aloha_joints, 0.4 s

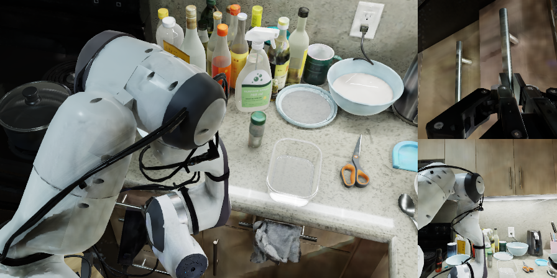R joints 4 37 7 -149 120 122 -70, 333 236 -82, 23 82 -53, 58 32 75, 12. Camera -2 -335 899, 49 47 -74, 70 -72 0
[0.065, 0.645, 0.114, -2.594, 2.099, 2.128, -1.217, 0.14]

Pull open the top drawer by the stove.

[0.167, 0.428, 0.142, -2.802, 2.191, 2.513, -0.968, 0.31]
